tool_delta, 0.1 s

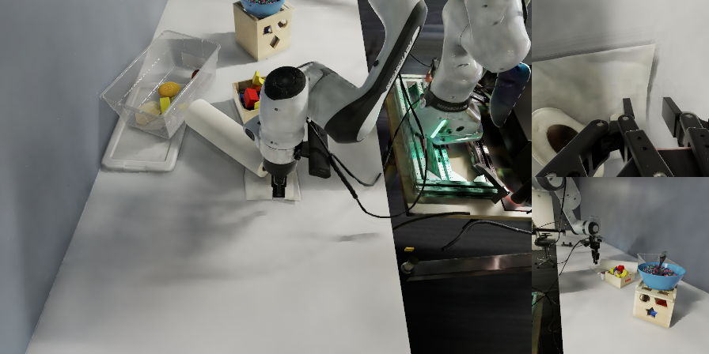R 30 732 456, 0 100 1, -3 1 -100, 34. Camera 771, 0 83 56, 100 0 0

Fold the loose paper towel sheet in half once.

R498501509500500499501
